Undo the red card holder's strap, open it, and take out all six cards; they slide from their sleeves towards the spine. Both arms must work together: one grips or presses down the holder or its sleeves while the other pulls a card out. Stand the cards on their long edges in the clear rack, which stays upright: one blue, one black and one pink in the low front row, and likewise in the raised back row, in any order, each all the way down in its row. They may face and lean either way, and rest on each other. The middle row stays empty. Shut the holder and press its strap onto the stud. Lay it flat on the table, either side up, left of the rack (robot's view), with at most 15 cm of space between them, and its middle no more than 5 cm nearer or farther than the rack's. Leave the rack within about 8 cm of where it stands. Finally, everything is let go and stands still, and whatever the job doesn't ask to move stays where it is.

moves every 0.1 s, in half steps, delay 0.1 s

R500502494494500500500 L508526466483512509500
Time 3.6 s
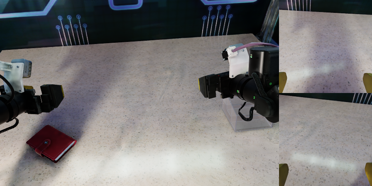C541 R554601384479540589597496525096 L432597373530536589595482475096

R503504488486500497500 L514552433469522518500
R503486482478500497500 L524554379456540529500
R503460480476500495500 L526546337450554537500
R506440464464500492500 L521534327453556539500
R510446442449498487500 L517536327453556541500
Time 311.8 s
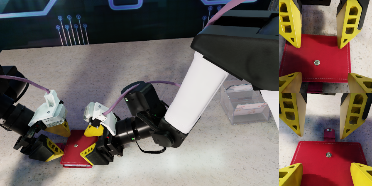C541 R461616337407538499499501600060 L452611335568573495500493400058

R502518498497504492500 L501474520514502495500
R502520498497504492500 L501476518512502495500
R502518498495504492500 L501482512510502497500
R502518498495504492500 L502490506
R502518498497504492500
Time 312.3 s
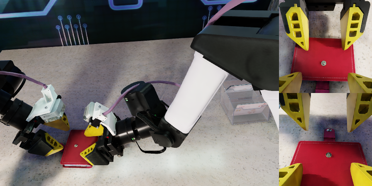C541 R461616337407538499499501600060 L452608338569572499499499400058

R502520496495504492500
R502520498495504492500
R502520498497504492500
R502518498497504492500 L488504499500504500537
R502518498495504492500 L474508496502508500537
R502518498497504492500 L458518499500508500519
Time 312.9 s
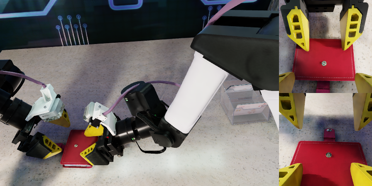C541 R461616337407538499499501600060 L451608338570572499498501400085

R502520498495504492500 L448532499496508500500
R502518498495504492500 L458536495492504500500
R502518498497504492500 L470534492490502501500
R502518498497504492500 L487524487492502502500
R502520498495504492500 L495520488492504502500
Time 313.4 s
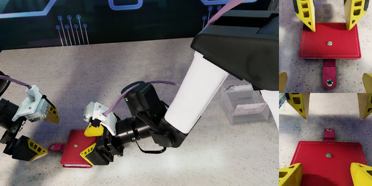C541 R461616337407538499499501600060 L443610341570571501498503400094

R502520498495504492500 L497518488492502502500
R502520498497504492500 L497518488490502501500
R502518498497504492500 L497518488490500501500
R502518498495504492500 L499520488488500501500
R502520498495504492500 L499516490490500503500
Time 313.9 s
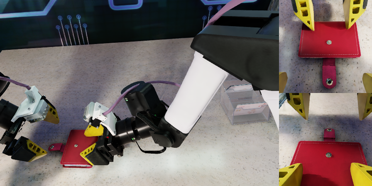C541 R461616337407538499499501600060 L443610340570571500497503400094

R502520498497504492500 L498512492494500504500
R502518498497504492500 L498506494
R502518498495504492500 L498504496
R502518498495504492500 L498504496
R502520498495504492500 L500502496
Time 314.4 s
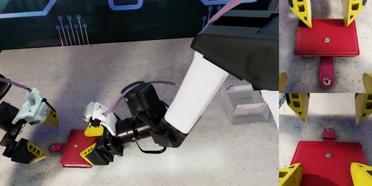C541 R461616337407538499499501600060 L442612339570572498497500400094

R502518498495504492500 L500502496
R502518498497504492500
R502518498497504492500
R502518498495504492500
R502520498495504492500
R502518498495504492500
R502520498497504492500
R502518498497504492500
R502518498495504492500
R502518498495504492500
R502520498495504492500
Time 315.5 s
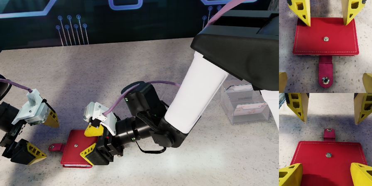C541 R461616337407538499499501600060 L442612339569572497497499400094

R502520498497504492500
R502520498497504492500 L500506502
R504520498495504492500 L496512506504502500500
R502518498495504492500 L496522506
R502518498497504492500 L494532508502504500500
R502520498495504492500 L496532508502504500460
R502520498495504492500 L495526510506502500460
R502520498495504492500 L495514514510502501460
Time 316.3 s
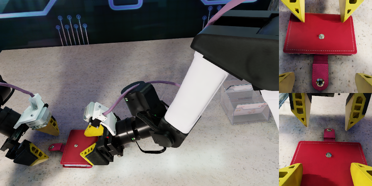C541 R461616337407538499499501600060 L442616337570571494497495400056

R502518498497504492500 L495510514510502501476
R502518498495504492500 L495508516510502501485
R502518498495504492500 L495508516510502501500
R502518498495504492500 L495508516510502501500
R502518498497504492500 L495508516510502501500
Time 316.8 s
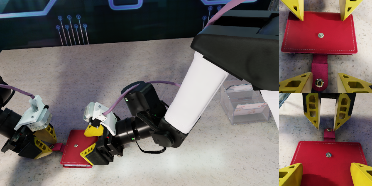C541 R461616337407538499499501600060 L442616338570571494497495400032

R502520498497504492500 L495506514508502500500
R502520498495504492500 L495504510506502500500
R502518498495504492500 L496502508
R502518498497504492500 L498500506
R502518498497504492500 L498498504
